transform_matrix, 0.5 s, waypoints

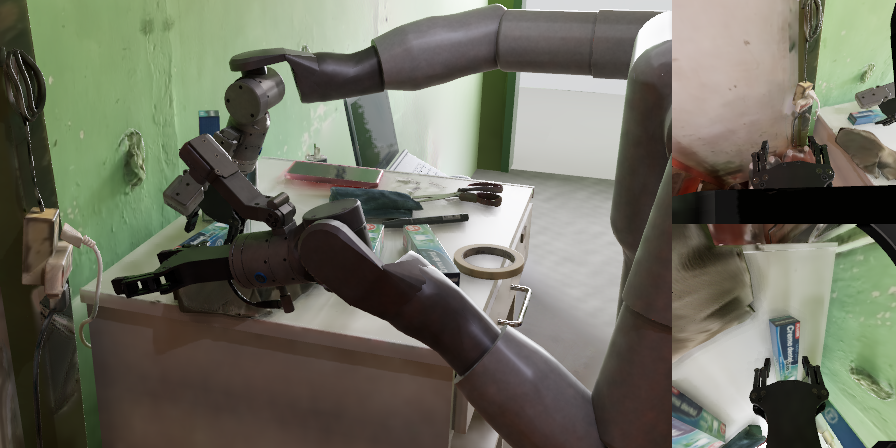R 671 -121 36, 39 -10 -92, 91 -8 40, 59. L 570 226 146, 94 -13 -30, -14 -99 0, 72. Camera 76 1012 572, 30 -88 -38, -94 -33 0
right matrix: 0.113 0.915 0.388 0.671 0.992 -0.080 -0.100 -0.121 -0.060 0.396 -0.916 0.036; gripper: 0.059
left matrix: 0.299 -0.139 0.944 0.570 -0.040 -0.990 -0.133 0.226 0.953 0.002 -0.302 0.146; gripper: 0.072

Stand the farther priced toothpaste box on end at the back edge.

right matrix: 0.113 0.910 0.398 0.674 0.992 -0.078 -0.103 -0.121 -0.063 0.406 -0.912 0.026; gripper: 0.060
